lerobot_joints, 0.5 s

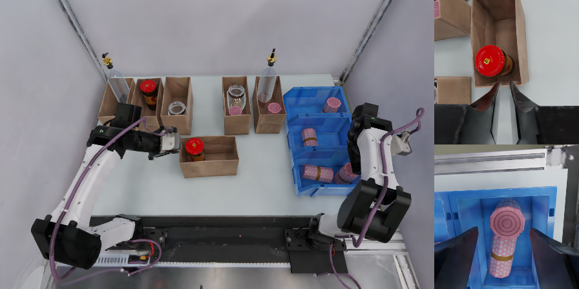R joints -20 79 66 -65 33 70, 226 -453 156, -1 -57 -82, -100 5 -2, 68. L joints -12 67 66 -59 47 73, 236 156 234, 19 -79 -58, -95 -1 -30, 12. Camera -170 7 951, 51 2 -86, 1 -100 -2
{"right_j1.pos": -20.1, "right_j2.pos": 79.1, "right_j3.pos": 66.3, "right_j4.pos": -64.8, "right_j5.pos": 32.5, "right_j6.pos": 70.2, "right_grip.pos": 77, "left_j1.pos": -12.3, "left_j2.pos": 66.9, "left_j3.pos": 66.0, "left_j4.pos": -58.9, "left_j5.pos": 46.8, "left_j6.pos": 72.7, "left_grip.pos": 13}

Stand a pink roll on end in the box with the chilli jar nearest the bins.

{"right_j1.pos": -20.5, "right_j2.pos": 79.1, "right_j3.pos": 65.9, "right_j4.pos": -65.9, "right_j5.pos": 33.0, "right_j6.pos": 70.2, "right_grip.pos": 78, "left_j1.pos": -12.0, "left_j2.pos": 67.2, "left_j3.pos": 65.7, "left_j4.pos": -58.1, "left_j5.pos": 46.7, "left_j6.pos": 72.9, "left_grip.pos": 13}
